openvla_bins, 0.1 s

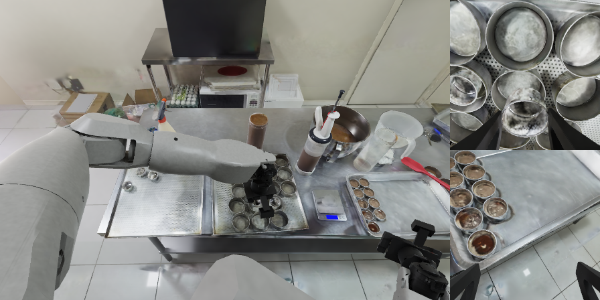R 558 289 697, 47 -9 88, 86 29 -43, 89. L 115 180 812, 0 63 77, -99 12 -10, 41. Base. Head 31 51. Camera 825, 0 -63 -78

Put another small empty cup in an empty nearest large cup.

128 128 128 128 128 128 253 130 128 129 128 128 127 110 128 128 128 128 128
